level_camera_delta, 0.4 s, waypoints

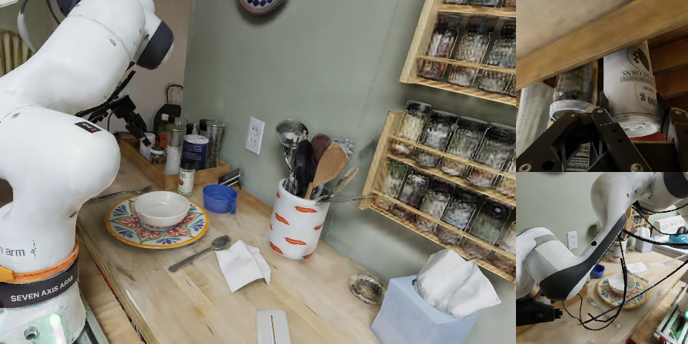R -324 415 1127, 61 78 9, -16 1 99, 44. Camera 513, 7 38 92, 98 -18 0

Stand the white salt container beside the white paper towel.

R491432496500498500460
